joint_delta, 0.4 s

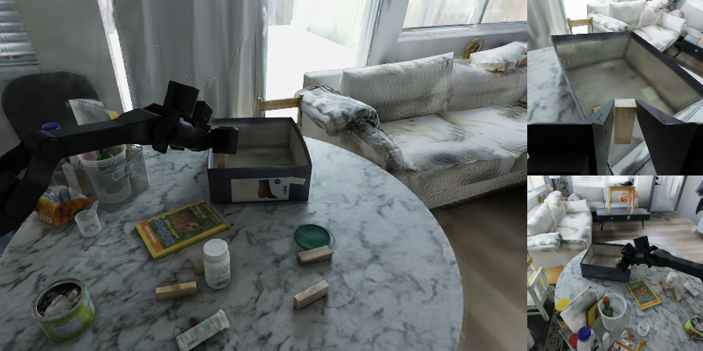R joints 0 145 134 -20 0 -14, 693 3 156, 85 1 -53, 14 -97 20, 20. Camera 136 -510 565, 69 46 -56, 57 -82 2

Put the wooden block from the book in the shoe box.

R485545498544498645480
